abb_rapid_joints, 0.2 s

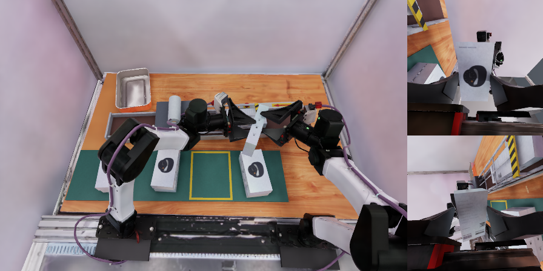R joints 2 69 34 17 -40 73, 327 -160 209, 70 67 -25, -12 -23 -97, 85. L joints -38 113 60 51 43 -90, 309 -106 201, 18 -98 -2, 3 -2 100, 79. Camera -111 20 855, 50 4 -86, 5 -100 -2
T_ROB_R: MoveAbsJ [1.6,68.7,33.8,16.9,-40.5,72.7], vmax, fine, tool0;
T_ROB_R: g_MoveTo 84.9;
T_ROB_L: MoveAbsJ [-37.5,112.9,60.1,51.1,42.6,-89.8], vmax, fine, tool0;
T_ROB_L: g_MoveTo 78.9;

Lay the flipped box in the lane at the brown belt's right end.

T_ROB_R: MoveAbsJ [1.7,70.0,31.5,22.1,-38.7,73.8], vmax, fine, tool0;
T_ROB_R: g_MoveTo 85.7;
T_ROB_L: MoveAbsJ [-37.5,112.9,60.1,51.0,42.5,-89.7], vmax, fine, tool0;
T_ROB_L: g_MoveTo 66.9;
